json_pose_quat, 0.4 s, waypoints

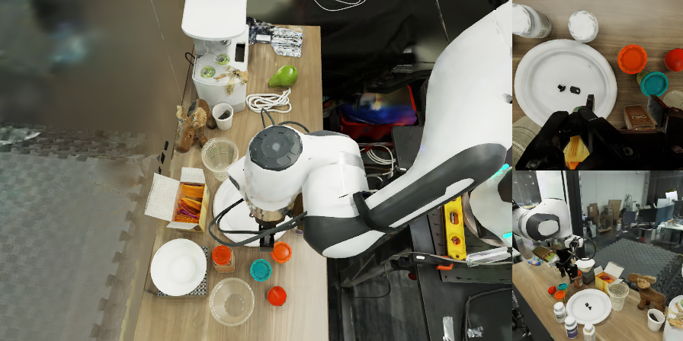R 563 101 146, -1 1 -100, 0 100 1, 63. Camera 571 318 854, 3 -45 -89, -100 -7 0
{"arm": {"position": [0.563, 0.101, 0.146], "rotation": [0.003, 0.001, -1.000, -0.003], "gripper": 0.063}}

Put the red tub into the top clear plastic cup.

{"arm": {"position": [0.527, 0.226, 0.100], "rotation": [0.002, -0.198, -0.980, 0.000], "gripper": 0.064}}
